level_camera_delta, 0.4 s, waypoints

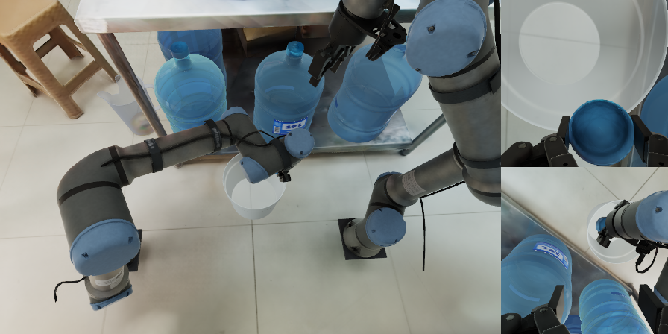R 174 469 460, -14 99 1, -72 -9 -69, 68. L 102 869 410, -8 97 23, -18 -24 95, 57. Camera 1181, 0 90 43, 100 0 0

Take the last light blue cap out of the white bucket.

R500500500501500501499 L555406525531455443483
